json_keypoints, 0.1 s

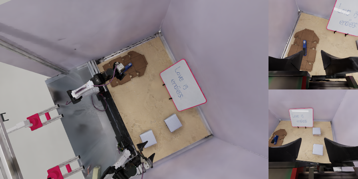R 196 -277 454, 97 8 -21, 7 -100 -6, 89. L 276 324 261, 87 11 -48, 18 -98 10, 71. Camera 236 43 1490, 4 8 -100, 89 -45 0
{"right": {"points": [78.7, -286.8, 479.0, 191.9, -222.8, 457.3, 199.5, -331.3, 450.7]}, "left": {"points": [171.7, 310.5, 319.2, 284.3, 279.0, 265.9, 267.6, 368.3, 256.4]}}

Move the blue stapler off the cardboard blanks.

{"right": {"points": [78.8, -286.8, 479.0, 191.9, -222.8, 457.4, 199.5, -331.3, 450.7]}, "left": {"points": [171.4, 321.0, 293.3, 279.9, 290.9, 231.7, 263.7, 380.7, 227.0]}}
